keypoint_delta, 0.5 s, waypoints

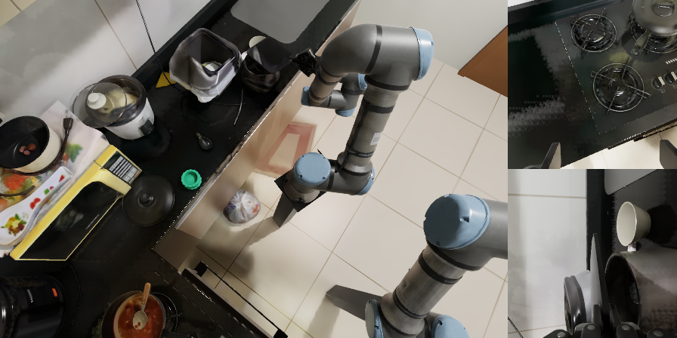R 162 899 804, -81 25 53, 21 97 -14, 10. L 262 669 -449, -41 89 -22, -56 -5 83, 88. Camera 1072, 0 94 33, 100 0 0

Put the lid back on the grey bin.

R425438513489500480485482485
